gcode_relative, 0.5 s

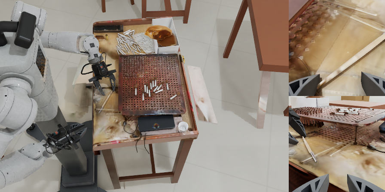R 146 -78 46, 79 58 -21, 59 -81 0, 21. L 264 144 11, 27 -65 -71, -92 -38 0, 56. Camera 366 -681 1203, 6 55 -84, 99 -10 0

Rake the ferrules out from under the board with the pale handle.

T1 G91 G1 X0.0 Y0.0 Z0.0 A0.0 B0.0 C0.0 S20.4
T2 G91 G1 X-4.0 Y6.1 Z-0.3 A-0.1 B0.0 C-1.5 S49.7
